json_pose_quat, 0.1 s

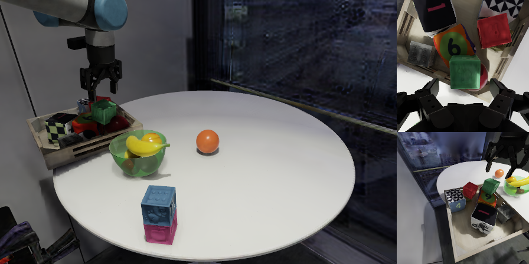R 524 283 165, -6 13 -99, 95 30 -2, 76. Camera 184 -479 461, 61 63 -48, 71 -70 -1
{"arm": {"position": [0.524, 0.283, 0.165], "rotation": [0.064, -0.592, -0.803, -0.032], "gripper": 0.076}}

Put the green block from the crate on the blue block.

{"arm": {"position": [0.523, 0.282, 0.163], "rotation": [0.065, -0.591, -0.803, -0.032]}}
